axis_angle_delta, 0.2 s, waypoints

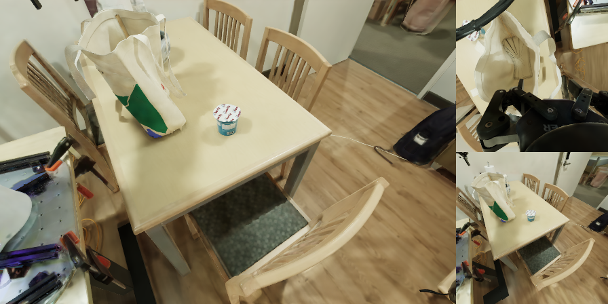R 299 335 402, 12 -4 -99, -95 28 -12, 88. Camera 354 -421 595, 31 55 -77, 87 -49 0

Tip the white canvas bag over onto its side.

position: 0.0 0.1 0.0; rotation: 0.06 0.99 0.11 0.2
